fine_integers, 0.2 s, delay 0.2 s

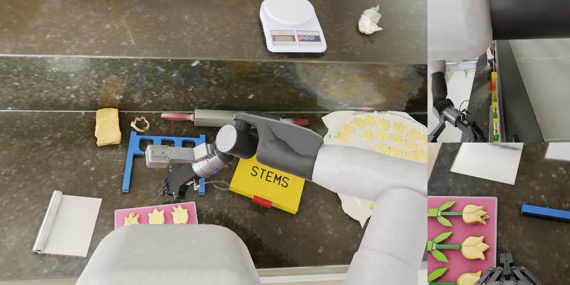R 388 42 46, -6 62 -79, 99 10 0, 0. L 162 162 3, 43 -90 0, 0 0 -100, 39. Camera -7 11 846, 56 -11 -82, -6 -99 9
38837,4248,4568,-17278,-19194,-6013,0,16250,16159,313,-4457,19777,-19741,3852

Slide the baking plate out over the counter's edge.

38684,5954,4255,-17253,-19198,-6023,0,16256,16164,315,-4462,19788,-19737,3954
